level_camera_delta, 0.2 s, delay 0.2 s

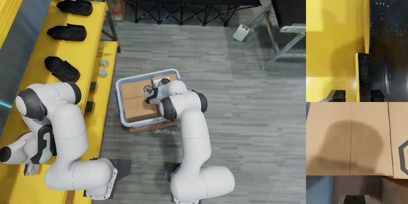R 38 1276 484, -17 98 -4, -21 0 98, 0. L -681 1082 27, 0 100 -1, 1 1 100, 27. Camera 1120, 0 94 33, 100 0 0

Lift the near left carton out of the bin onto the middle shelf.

R500500500500500500500 L500471500500500500502
